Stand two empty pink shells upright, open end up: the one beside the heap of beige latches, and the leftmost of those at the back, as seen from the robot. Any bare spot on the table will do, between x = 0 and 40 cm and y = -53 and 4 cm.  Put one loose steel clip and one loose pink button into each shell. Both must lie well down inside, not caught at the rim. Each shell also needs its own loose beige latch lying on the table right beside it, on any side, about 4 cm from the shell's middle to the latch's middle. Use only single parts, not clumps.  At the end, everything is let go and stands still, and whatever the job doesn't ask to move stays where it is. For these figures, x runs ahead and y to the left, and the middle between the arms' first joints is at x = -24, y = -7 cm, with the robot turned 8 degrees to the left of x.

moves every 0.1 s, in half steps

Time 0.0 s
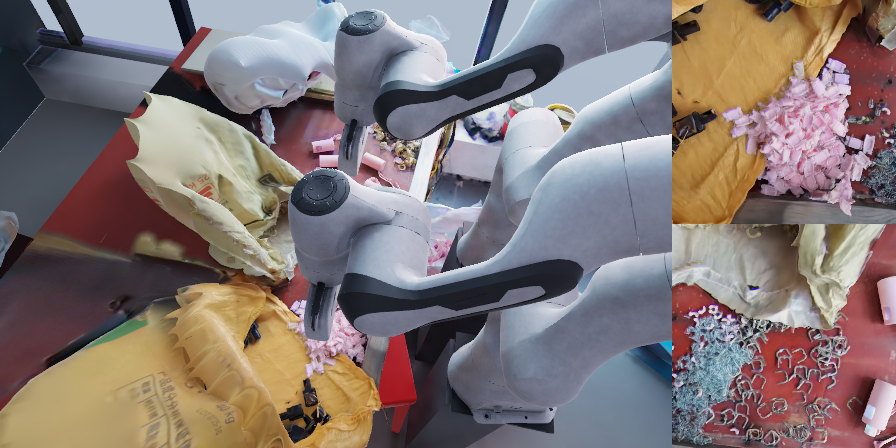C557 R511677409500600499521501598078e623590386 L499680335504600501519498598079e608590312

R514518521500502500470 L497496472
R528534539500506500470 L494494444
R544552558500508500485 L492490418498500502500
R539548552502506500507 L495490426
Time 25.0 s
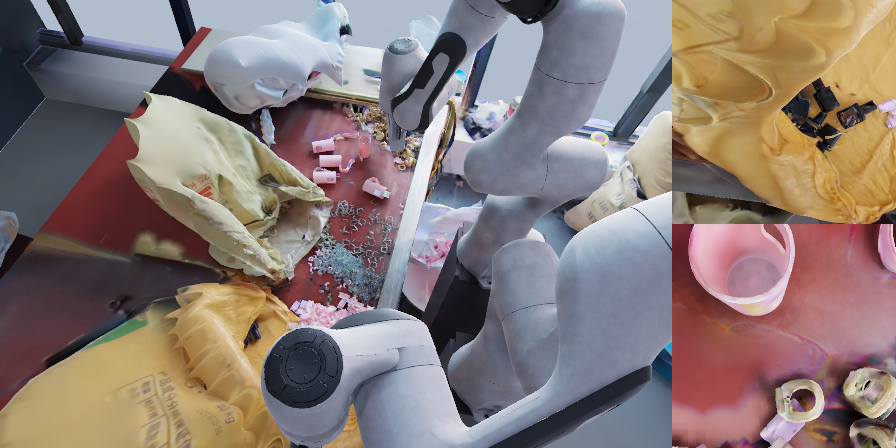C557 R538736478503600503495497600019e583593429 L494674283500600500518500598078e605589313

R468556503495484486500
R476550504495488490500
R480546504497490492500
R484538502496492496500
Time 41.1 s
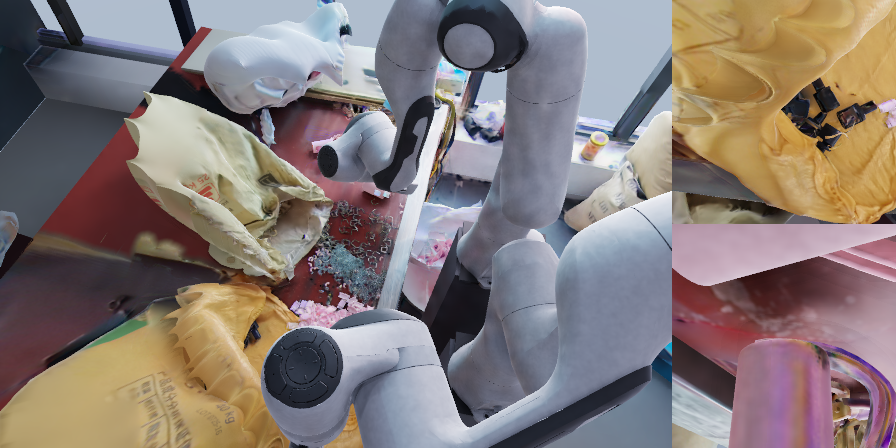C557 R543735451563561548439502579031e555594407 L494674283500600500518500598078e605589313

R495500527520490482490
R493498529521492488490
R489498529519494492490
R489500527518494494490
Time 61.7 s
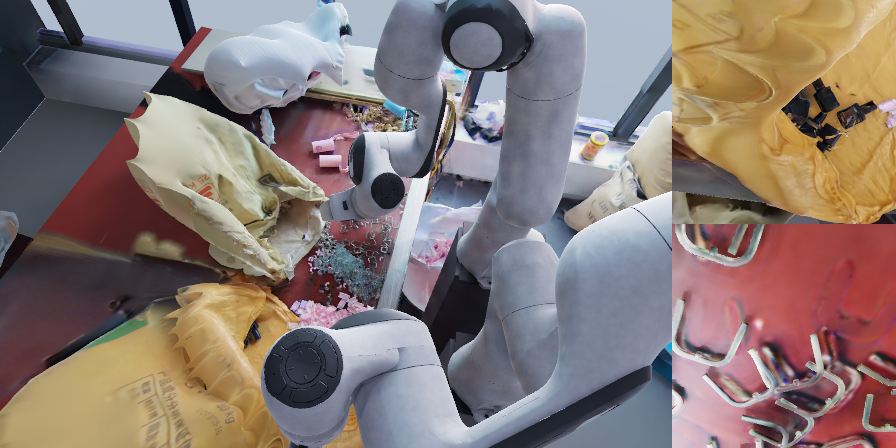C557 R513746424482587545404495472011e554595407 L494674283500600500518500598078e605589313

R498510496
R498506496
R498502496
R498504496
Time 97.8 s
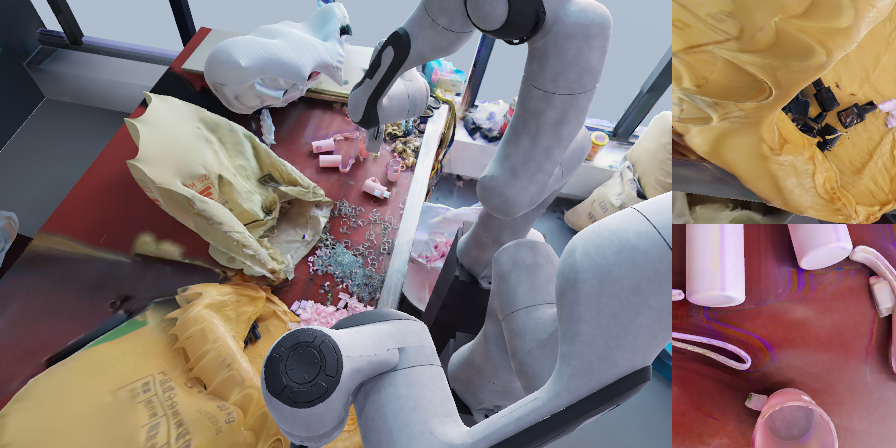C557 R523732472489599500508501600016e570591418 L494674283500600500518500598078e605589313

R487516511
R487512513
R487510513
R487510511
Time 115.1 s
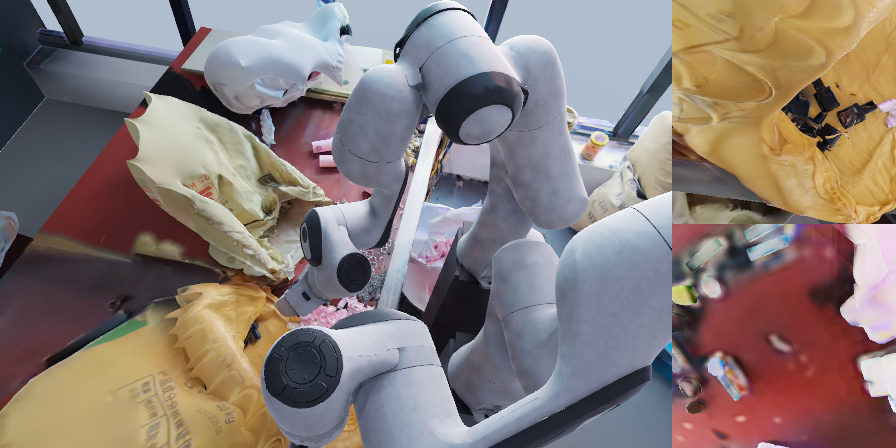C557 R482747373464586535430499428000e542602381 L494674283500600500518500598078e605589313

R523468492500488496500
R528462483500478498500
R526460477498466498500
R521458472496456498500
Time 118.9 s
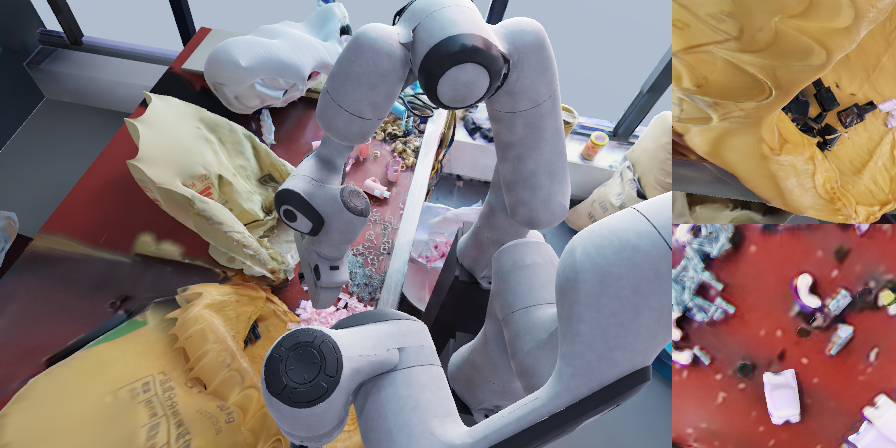C557 R481740369462592488529500404016e540603397 L494674283500600500518500598078e605589313

R517530504500486500521
R513538509500492500500
R509540507e479526552
R504534504e483524552
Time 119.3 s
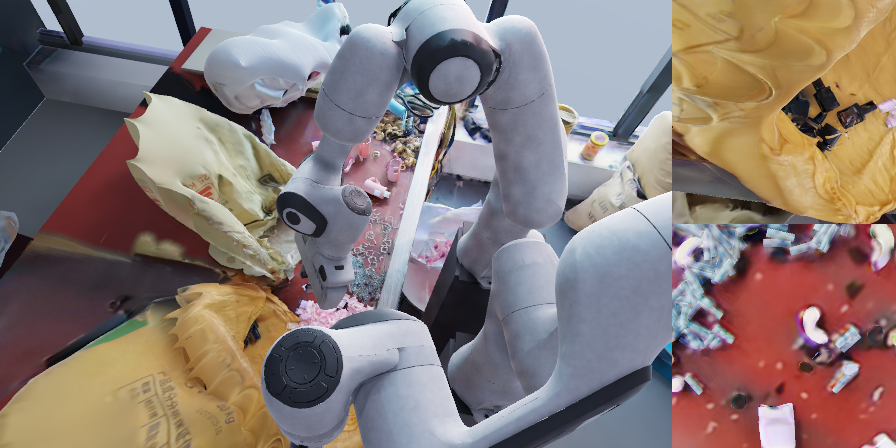C557 R483743369463592486535499406024e538605400 L494674283500600500518500598078e605589313

R502524504
R503518508
R501512506
R500508500
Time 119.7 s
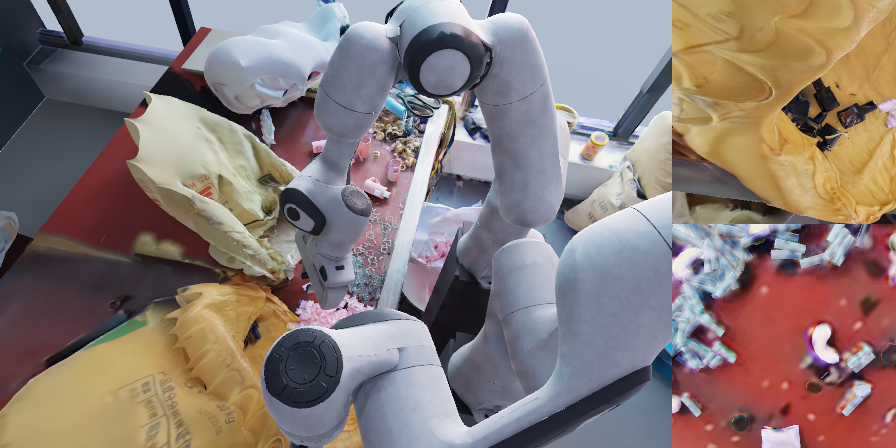C557 R483745370463592485535499406024e537607404 L494674283500600500518500598078e605589313

R500510500
R502514502
R504518504
R505518506e493514531
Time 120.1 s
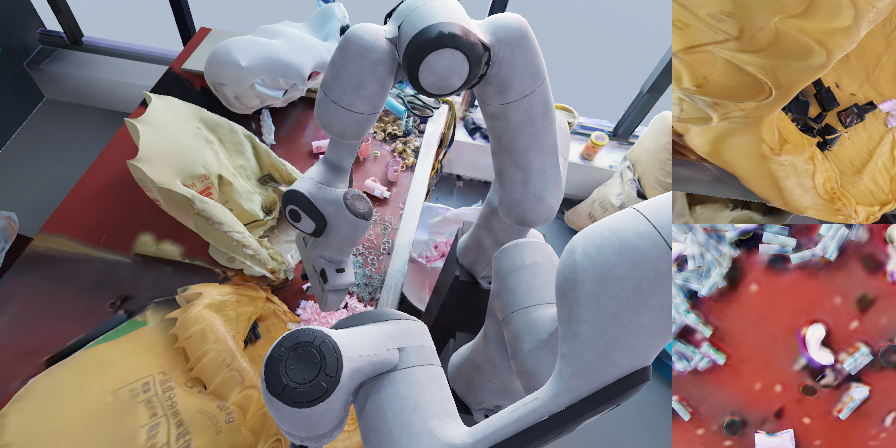C557 R483746370462591486534500406024e537607405 L494674283500600500518500598078e605589313

R505518506e493514535
R505516506
R505516508
R502514504
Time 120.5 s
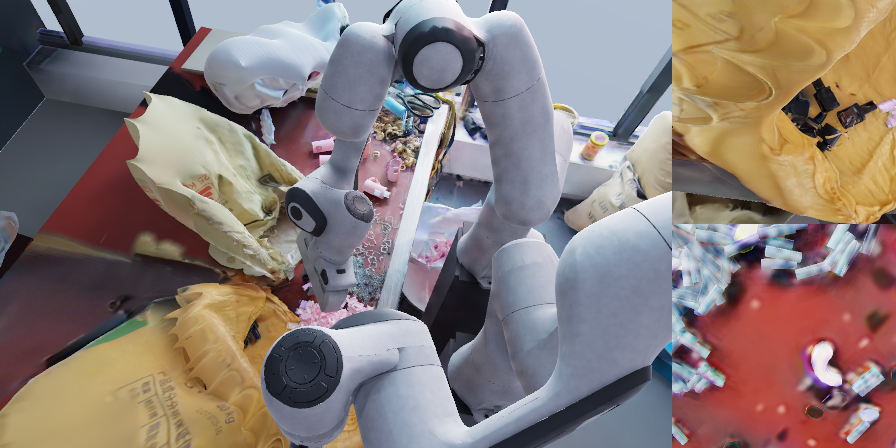C557 R484748370462592486534500406024e536609409 L494674283500600500518500598078e605589313

R500510502
R500506500e497506514
R500504502e499506514
R500504504
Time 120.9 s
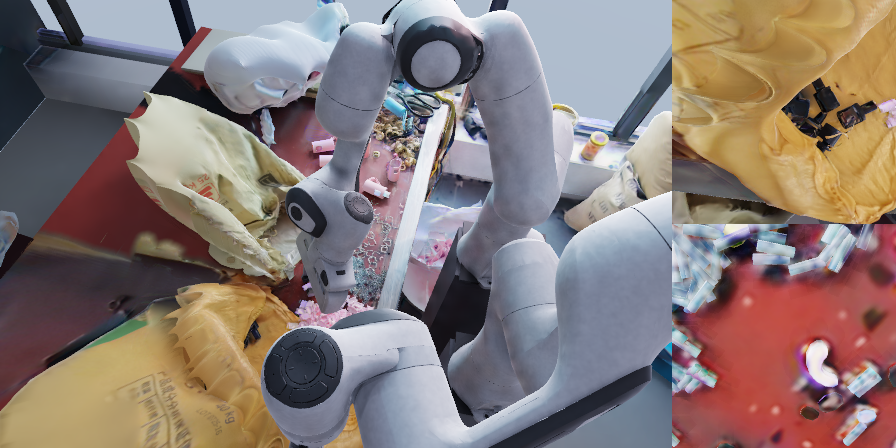C557 R483748370462591486534500406024e536609410 L494674283500600500518500598078e605589313

R503506506
R502506504
hold
hold
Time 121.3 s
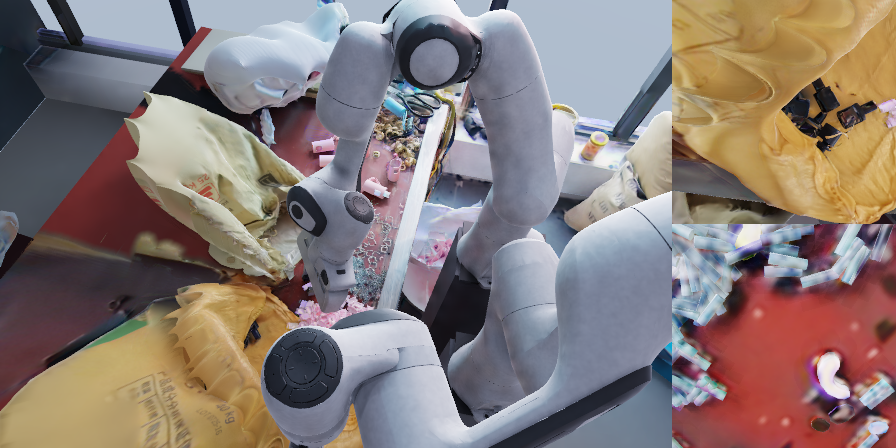C557 R484749371462592486534500406024e536610411 L494674283500600500518500598078e605589313

hold
hold
R500500498500498500484
R500500498500498500484
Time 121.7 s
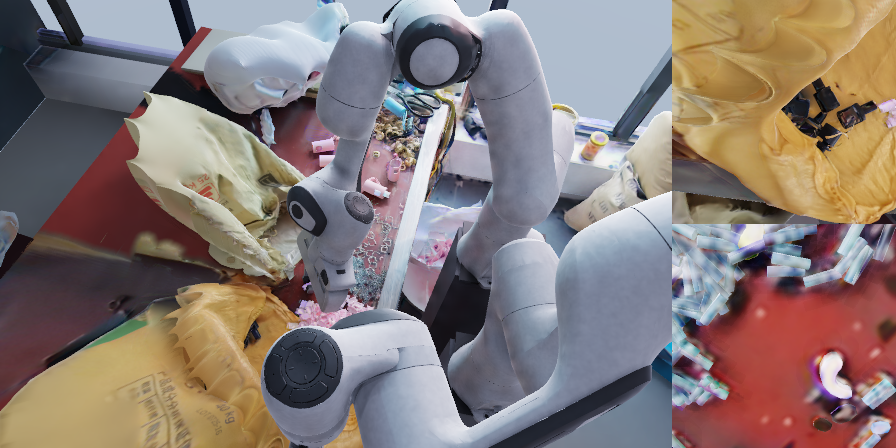C557 R484749371462591486534500406013e536609411 L494674283500600500518500598078e605589313

R502502498500498500494
R500500498
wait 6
R502486500
R502474500
R508466517510488501500
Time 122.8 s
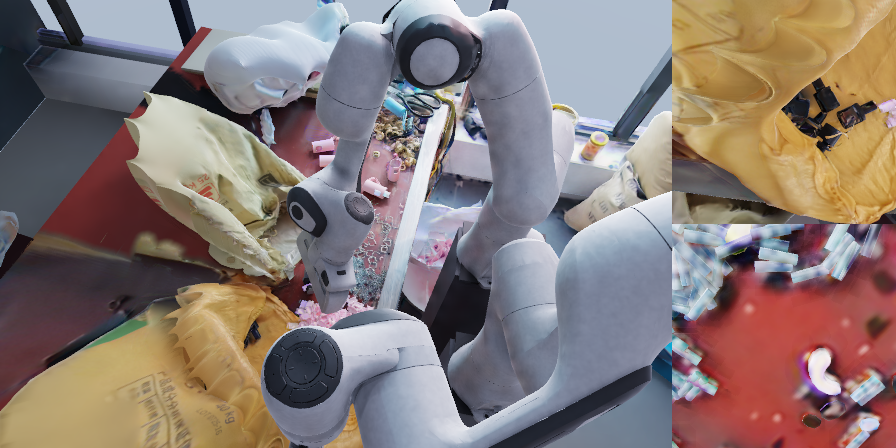C557 R484749370462591486535500406012e536609410 L494674283500600500518500598078e605589313

R514458535518480500500
R519452552528472501500
R522448560532468501500
R524444562536464502500
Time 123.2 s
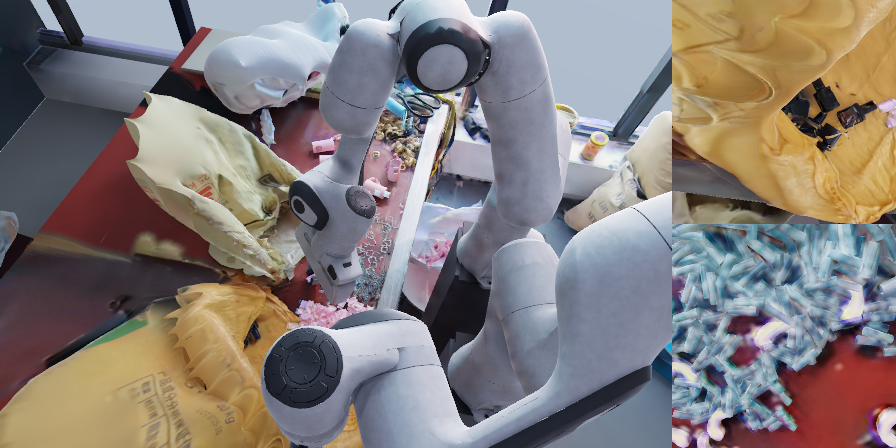C557 R486747376464593492548511413011e538606406 L494674283500600500518500598078e605589313

R526442562536462502500
R526442562537462504500
R526442562537462504500
R528442561536462502500
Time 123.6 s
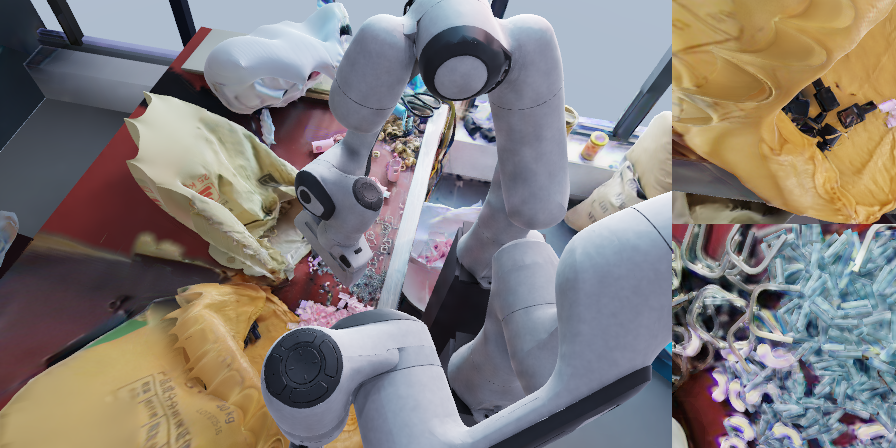C557 R490744386464593502565526429011e543601399 L494674283500600500518500598078e605589313

R528442561536462502500
R531442565536462502500e572452481
R533442569536462502500e575454490
R536442579536464502500
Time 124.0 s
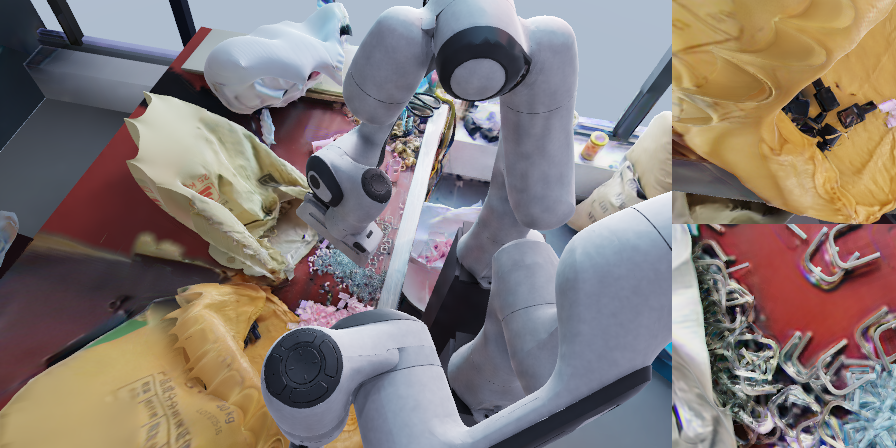C557 R494740396465593512579536450011e549597396 L494674283500600500518500598078e605589313

R539444587536466502500
R528450563526476503500
R528450561526478503500
R527452566528476501500
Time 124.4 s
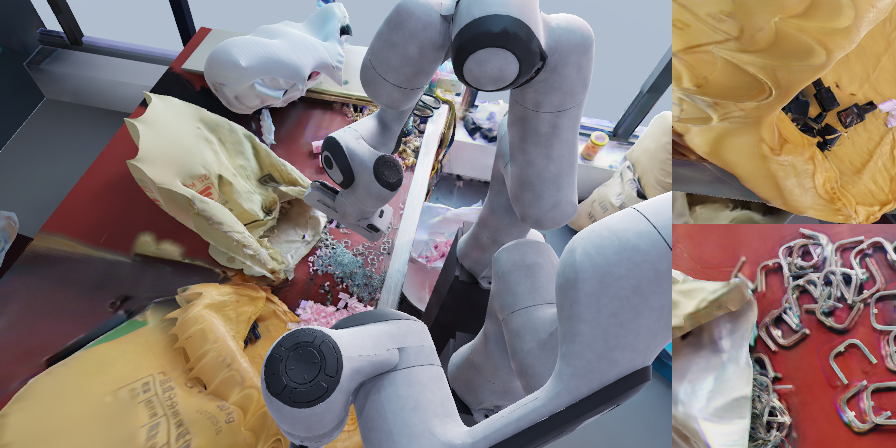C557 R499736408464591521586541469011e555593397 L494674283500600500518500598078e605589313

R523456554524480502500
R526456562524480500500
R529456565524476500500
R526458560522480500500
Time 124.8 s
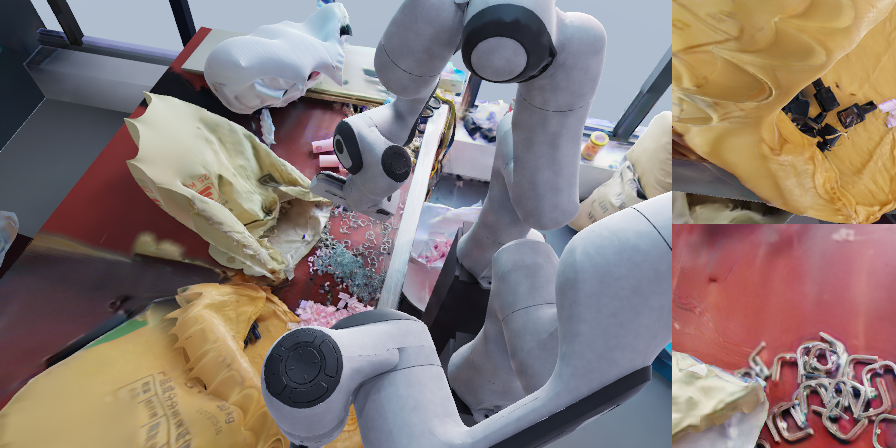C557 R504734418465589529590540485011e559591399 L494674283500600500518500598078e605589313

R529458565522478498500
R531460571521476494500
R529462567520476494500
R532462575519476492500
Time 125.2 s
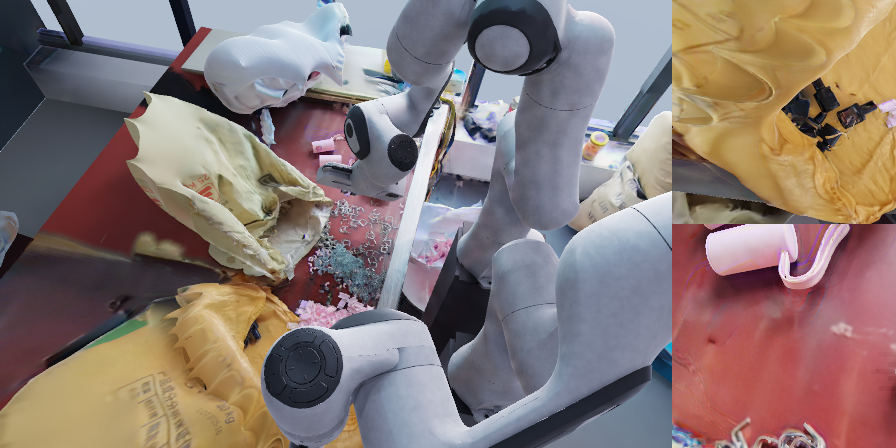C557 R508732429467588534594535501011e563590401 L494674283500600500518500598078e605589313

R534464579519474490500
R532464575517476492500
R534466577517476488500
R534468581517474486500
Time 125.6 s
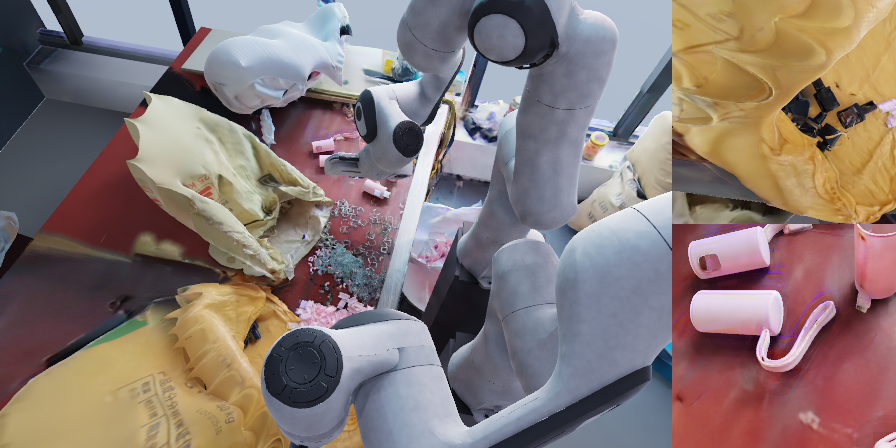C557 R514730441470587539595526516011e566589404 L494674283500600500518500598078e605589313

R529470571513476487500
R528472576511476485500
R523472572508476483500
R521476570506476483500
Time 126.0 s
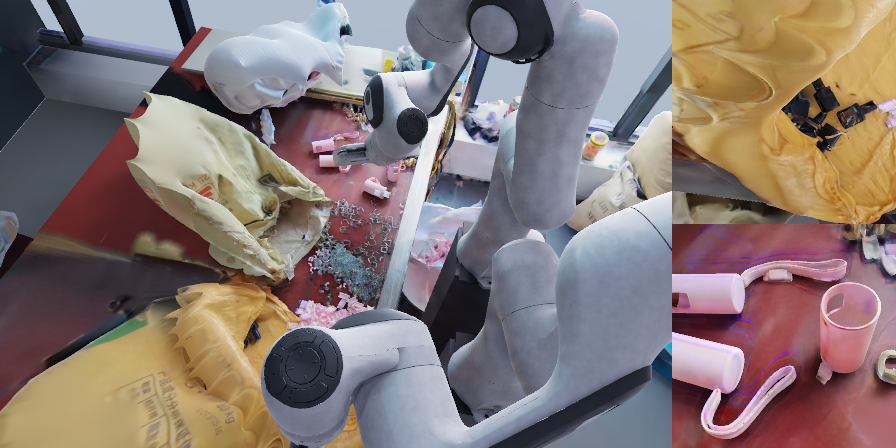C557 R519729451474586543595514529011e567589406 L494674283500600500518500598078e605589313

R513480551503484488500
R510484543501486490500
R508486537501488490500
R508488535501488490500
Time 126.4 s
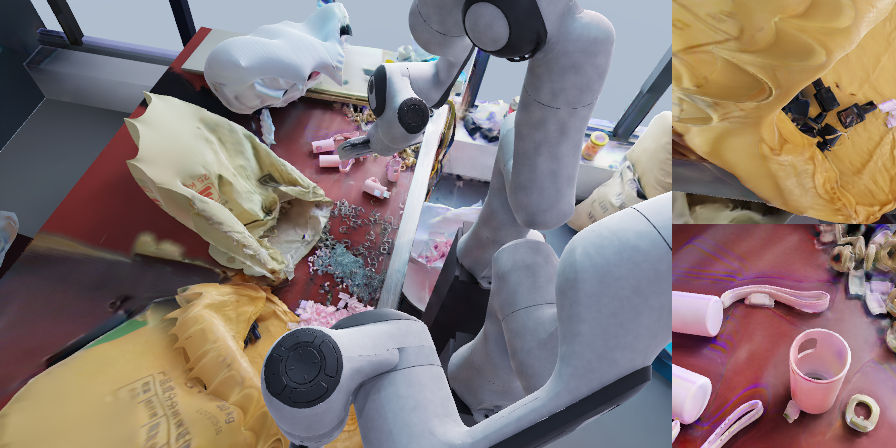C557 R522728458477586545593507536011e567589407 L494674283500600500518500598078e605589313

R508488535499490492500
R503488530499490494500
R501488526497492494500
R502486524497492494500
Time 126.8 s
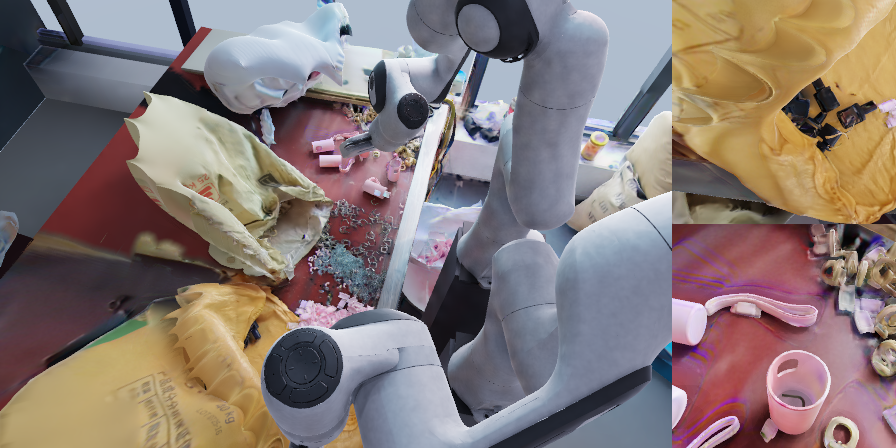C557 R523728462479587545592502540011e565590408 L494674283500600500518500598078e605589313

R504486524497494494500
R502486524498494496500
R500486516498494498500
R495486511
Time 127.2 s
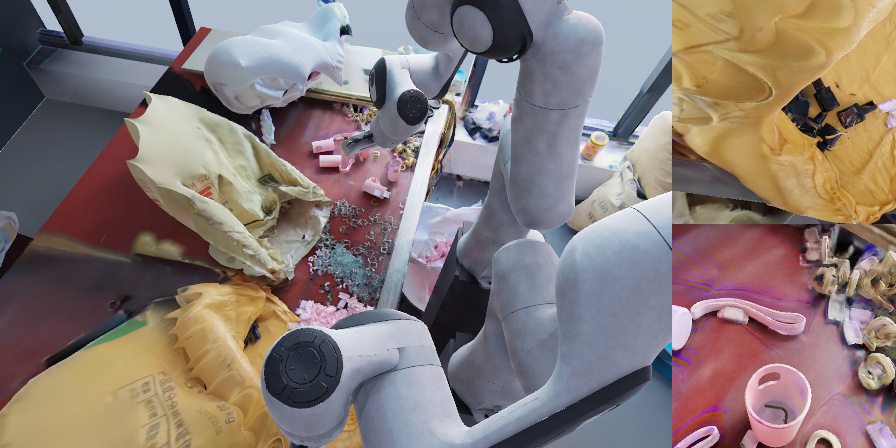C557 R525728464480587546591498542011e564591408 L494674283500600500518500598078e605589313

R495486507
R495486507
R494486505
R494484505
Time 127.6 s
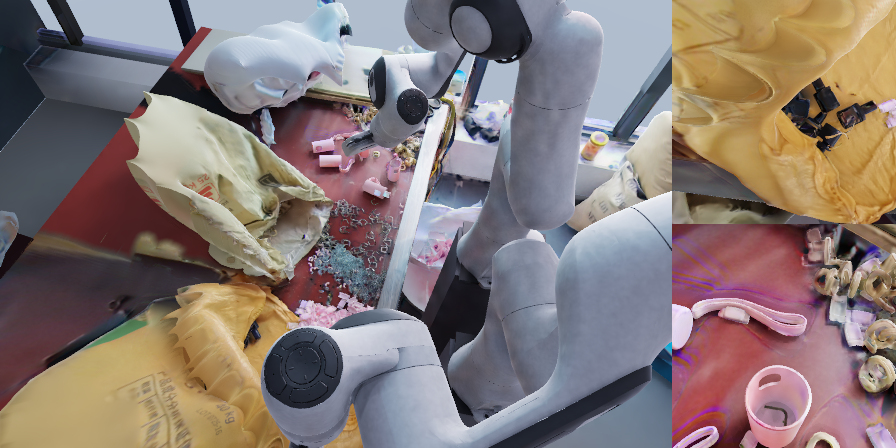C557 R525728464480587546590498543011e564591408 L494674283500600500518500598078e605589313

R494486505
R496490504
R498494500
R498496496
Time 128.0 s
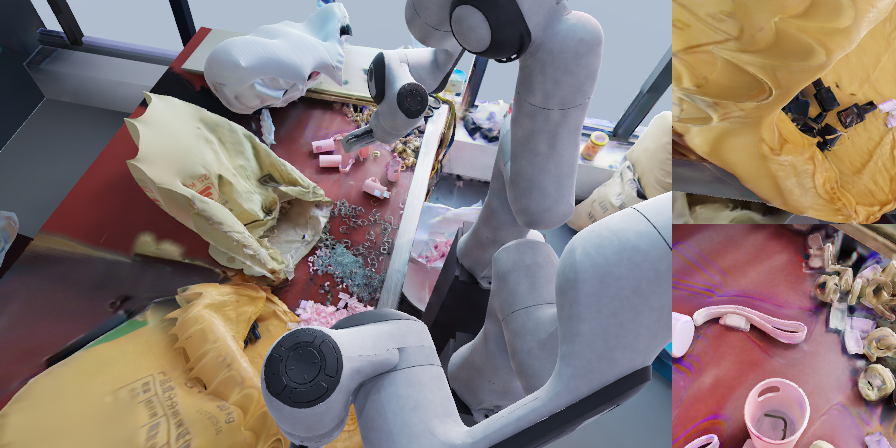C557 R524727466480587544590499544011e564591409 L494674283500600500518500598078e605589313

R498498496
R498498496
R498498496
R498498496
